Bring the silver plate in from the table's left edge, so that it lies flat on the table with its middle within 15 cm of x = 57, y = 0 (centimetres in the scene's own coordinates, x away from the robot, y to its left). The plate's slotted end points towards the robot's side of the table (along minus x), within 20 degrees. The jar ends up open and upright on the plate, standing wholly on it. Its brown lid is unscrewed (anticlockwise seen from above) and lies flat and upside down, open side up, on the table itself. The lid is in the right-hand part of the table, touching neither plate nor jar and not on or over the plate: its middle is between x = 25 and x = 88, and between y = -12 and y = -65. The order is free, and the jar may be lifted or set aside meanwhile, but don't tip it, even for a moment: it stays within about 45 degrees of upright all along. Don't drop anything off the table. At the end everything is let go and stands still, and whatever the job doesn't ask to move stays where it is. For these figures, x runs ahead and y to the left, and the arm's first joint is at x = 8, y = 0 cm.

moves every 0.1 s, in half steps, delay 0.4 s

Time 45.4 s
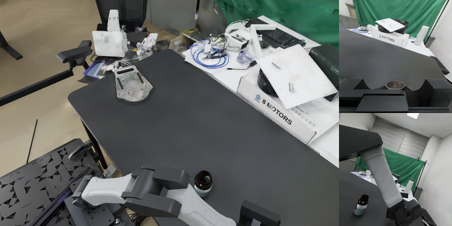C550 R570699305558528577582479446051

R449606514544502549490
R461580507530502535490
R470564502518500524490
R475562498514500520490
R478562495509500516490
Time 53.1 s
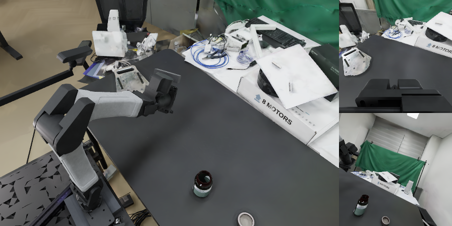C550 R496677404534557575591500458000

R462492545497494497500
R460492552497494497500
R445496562497490497500
R456498547497494497500
R458498546496494498500
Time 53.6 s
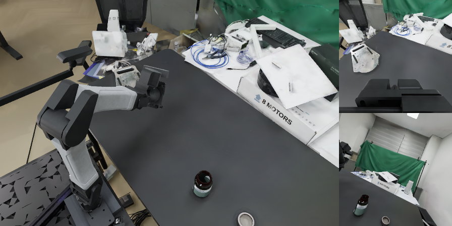C550 R485681413527561574594501465000

R456496550496494498500
R445496562497490497500
R456494547497492497500
R458498546497492497500
R456498550497494497500
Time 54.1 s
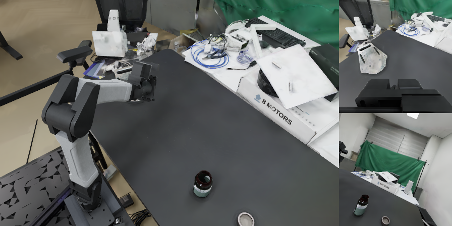C550 R476682423521563575596501472000

R442500562497490497500
R453498547497492497500
R453496547499492498500
R455496552496492498500
R445498559496490498500
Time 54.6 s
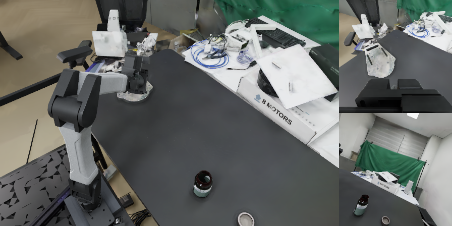C550 R466684433514565575598501480000

R452498548499492498500
R458498541500494497500
R466496534499496498500
R469494534497496497500
R471494530500496497500
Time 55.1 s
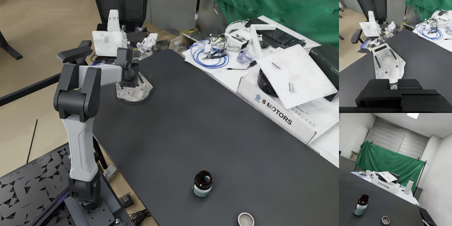C550 R455686444507567574599502489000

R475494526500496497500
R480496520
R481494518
R482494516500498497500
R480494517499496496500
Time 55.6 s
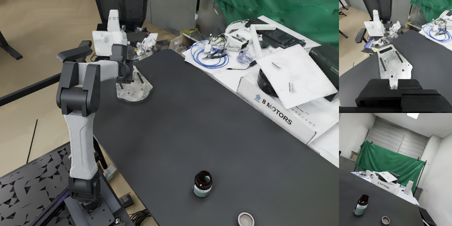C550 R449687450504568573600502493000

R480496517
R483496514
R486494509
R491494505
R494492505
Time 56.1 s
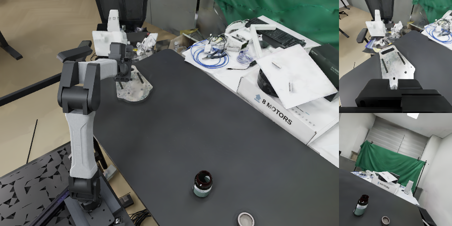C550 R447687453502568573600503495000

R494492505
R494492505
R495494504
hold
hold
hold
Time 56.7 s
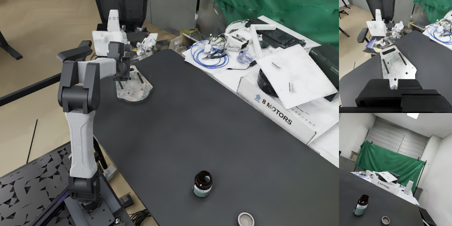C550 R445687454502568573600502495000

hold
hold
R499508511
R497516521
R495534541498500501500
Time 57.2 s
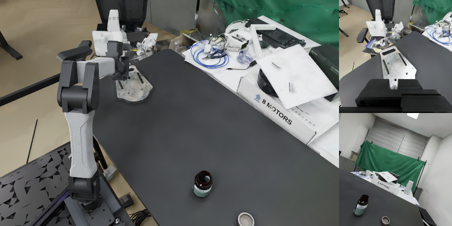C550 R445687455503568573600501495000

R494546555
R493540545
R493540545498502501500
R494538555498504501500
R495534559
R494542552
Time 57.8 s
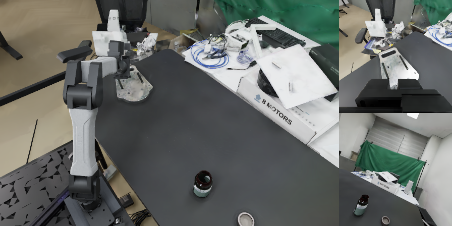C550 R445692462503568573600501496000

R495544544
R495540538500504503500
R498538525
R497532515
R498528510
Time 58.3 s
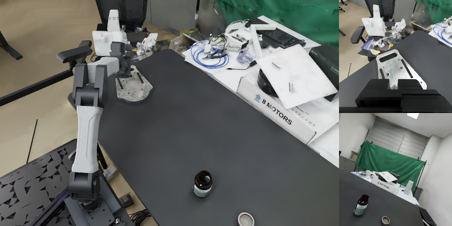C550 R444701473504569572600500495000

R498518507
R498514507
R498512507
R498514507
R498518504
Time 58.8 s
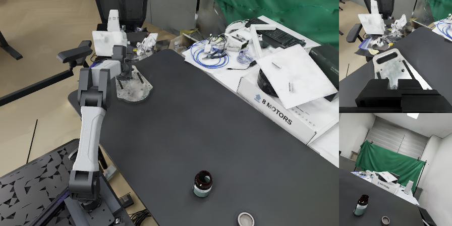C550 R444708477504570571600500494000

R497520503
R497522500
R497518500
R496514498
R496512498
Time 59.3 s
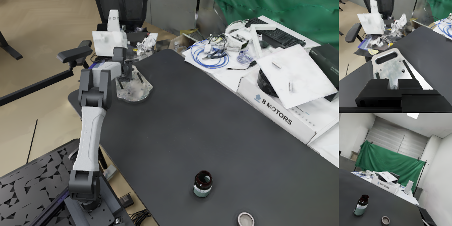C550 R444710478504570572600500494000

R497512497
R497512497
R497512497
R498512494
R498514494
R496514493
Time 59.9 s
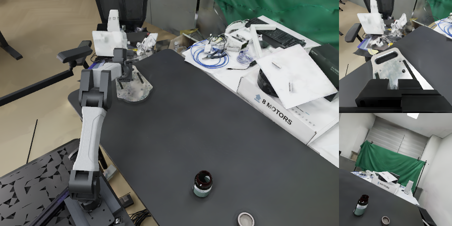C550 R444711479504569572600500494000

R498512494
R499510493
R500508494
R502504496
R502500499
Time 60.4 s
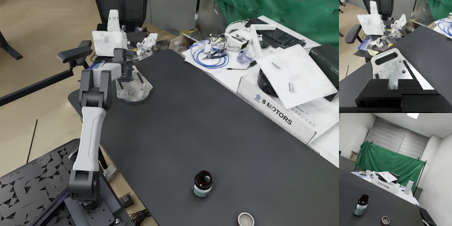C550 R443712479504569573600501493000

R500520487492502499500
R499544474484500500500
R497570463480500501500
R497592453474500501500
R498596452474500501500
R498604436470502502500
R499610422467502502500
R502614412464502501500
R502614412464502501500
R501612405462502501500
R502610407462502501500
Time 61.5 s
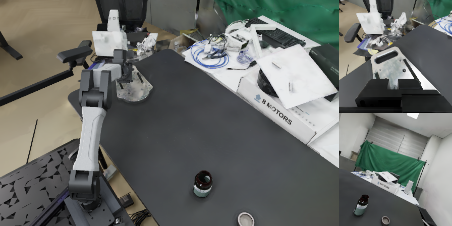C550 R443713478504569572600501493000

R501608405462502501500
R502606404462502501500
R503604401462502501500
R503604401462502501500
R502602404463502503500
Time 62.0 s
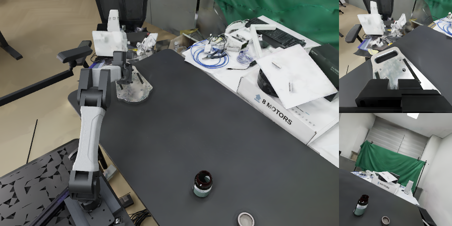C550 R443713476504568573600501493000

R502602407463502503500
R503602411463502503500
R503602416463502503500
R502600419464502501500
R502598419464502501500
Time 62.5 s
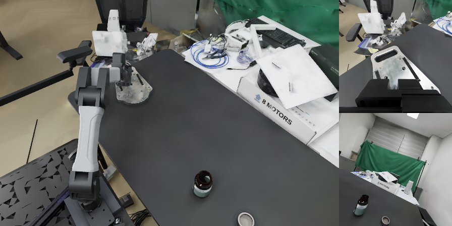C550 R443713473504568573600501493000

R500500500500500500500
hold
R499506493
R501504492
R499502490
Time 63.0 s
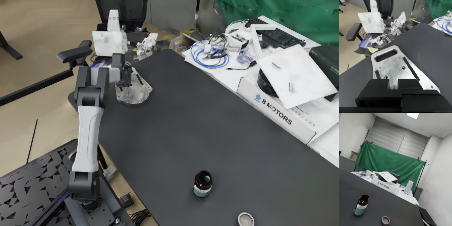C550 R443713472505568573600501493000

R501502489
R501502489
R501502489
R501502489
R501502489
R501502489
R501502489
R501502489
R499502490
R499502490
R499492490
R499482493
R495464507503500500500
R492446522510498499500
R480434551523496499500
R469420578536492499500
R469420578536492499500
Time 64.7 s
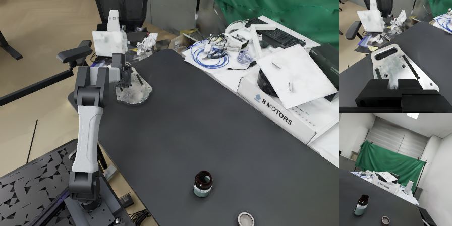C550 R443713470504570571600501493000

R465420595541492499500
R467430604543490498500
R474442596538492499500
R470462585533492498500
R469474587530492498500
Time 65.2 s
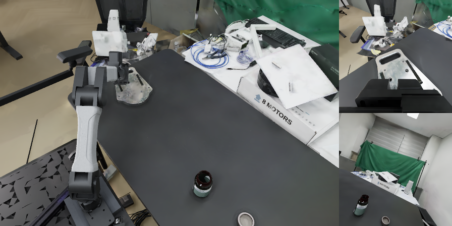C550 R439709475503565576600501495000

R469486584526494499500
R472494576520494499500
R481484555517496499500
R486484546516498500500
R491482545516498500500
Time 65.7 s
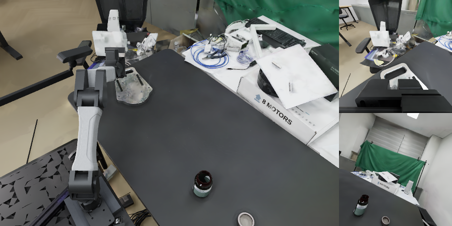C550 R434706488501552586600501499000

R492476541516498500500
R493484532514498498500
R493486529513498500500
R493488529513498500500
R494494526513498500500
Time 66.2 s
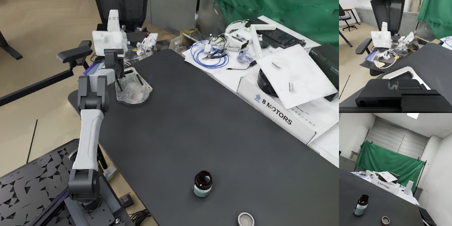C550 R431712494499550587600501500000

R494498524513498500500
R494504521510498499500
R494502518510498499500
R496506517508498501500
R496508517507498499500
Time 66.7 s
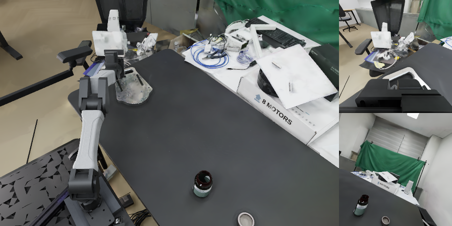C550 R431713496499548588600501501000

R496508514507498499500
R496506514507498499500
R496506514
R495506512
R496506514
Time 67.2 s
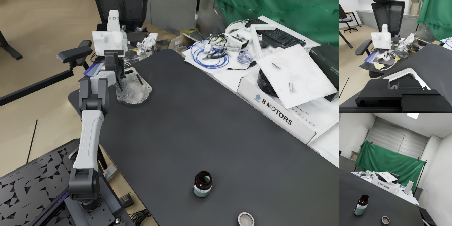C550 R431713496499546589600501501000

R496504511
R498502507
hold
hold
hold
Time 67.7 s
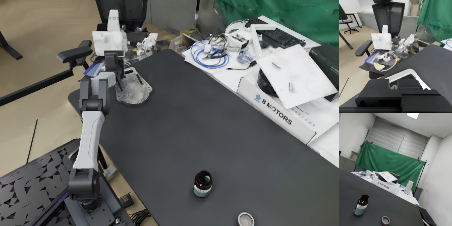C550 R431714498499545589600501501000

R504520483494502500500
R510540465489502499500
R513562444483502499500
R516580429472502498500
R525582408461506497500
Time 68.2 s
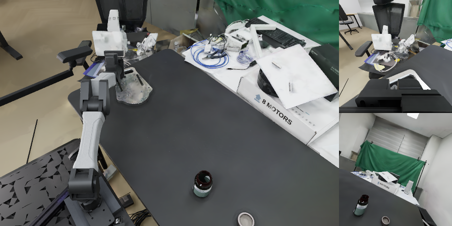C550 R430714498499544590600501501000

R534580395453508498500
R538576384448508497500
R538574381448508497500
R544570382449510496500
R548570381449510496500
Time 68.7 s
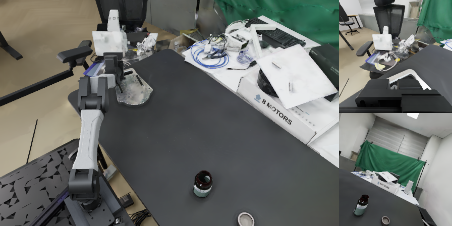C550 R430714494498544590600501501000

R556568377449512496500
R562566375449514496500
R566564374449516496500
R570564372449516496500
R573560373449518496500
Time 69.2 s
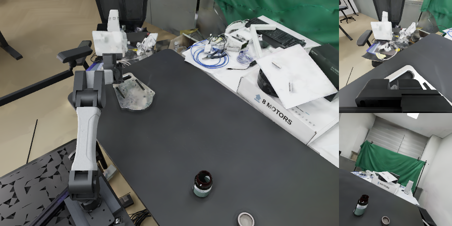C550 R430714481498561580600501502000

R577558372449518496500
R580556372451520494500
R582554373451520494500
R584552374449520493500
R584548374451522492500
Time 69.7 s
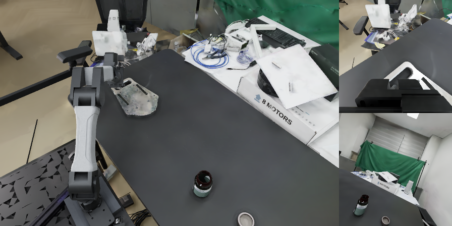C550 R433714468498575567600502500000

R587544377454522492500
R588540378454522492500
R593540387457522489500
R590530390458522488500
R593524411466522487500
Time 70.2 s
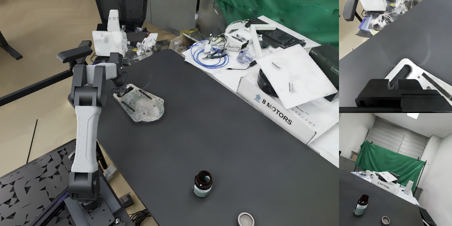C550 R438715455498586551600504496000

R583518419470520486500
R573514438477516485500
R585512433476518484500
R578510434477516485500
R577510440477516485500
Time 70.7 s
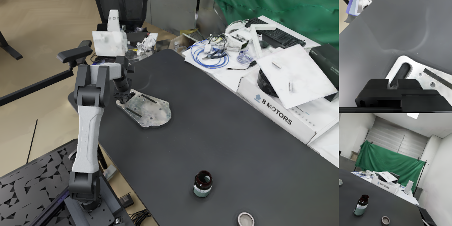C550 R442718444498594535599506491000

R576510441477516485500
R577508445479516484500
R573508454484514484500
R572508455484514484500
R570508459486512483500
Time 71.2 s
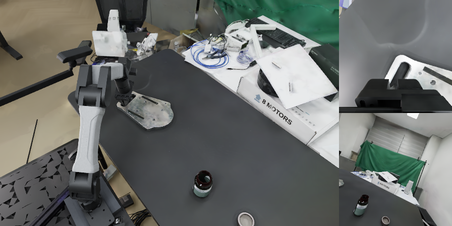C550 R444718439498596528599506488000

R570508462486512483500
R568508463486512483500
R567508467489512483500
R500500500500500500500
hold
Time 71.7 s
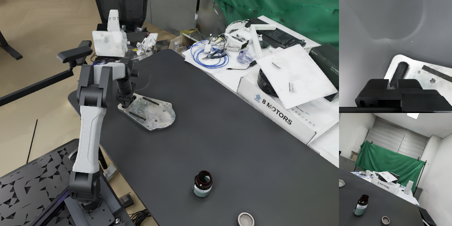C550 R445718437497597524599506487000

R505500496
R509500495
R509500495
R509500495
R509500495
R506500495
R505500496
R505500496
R505500496
R505500496
R505500496
R503500497
R503500497
R523502475489502493500
R545502451478504487500
R559502440473506484500
R571502445473510484500
R581500450476512487500
R588500452481514487500
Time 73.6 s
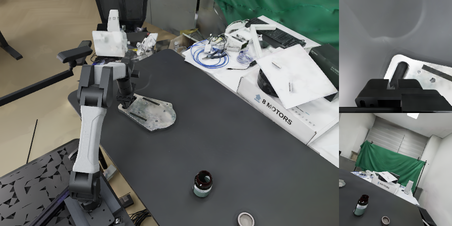C550 R445718435497598521599506486000

R589498451486516486500
R593498445491516484500
R590498442494518484500
R595498430493518480500
R602498422491520477500
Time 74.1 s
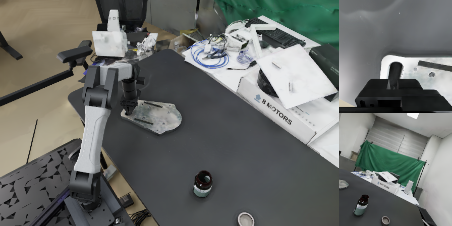C550 R451718424496600503598504480000

R608496417488518476500
R608496414488516476500
R608496414488502473500
R606494415488486473500
R604494415491474474500
